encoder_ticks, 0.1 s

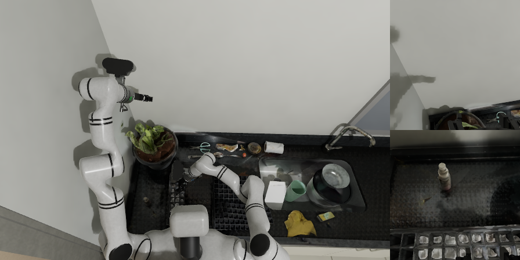R joints 69 111 -115 -60 -111 -73 142, 344 92 103, -1 42 -91, 100 2 -1, 46. L joints -126 -57 86 0 143 99 -171, 520 220 592, 61 -9 -79, -15 -99 0, 62. Camera -91 -10 1283, 56 2 -83, 3 -100 0
2836,3316,739,1369,780,1219,3669,46,613,1401,3028,2044,3674,3178,106,62

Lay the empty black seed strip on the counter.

2833,3311,739,1366,783,1214,3666,45,613,1401,3028,2044,3674,3178,106,62
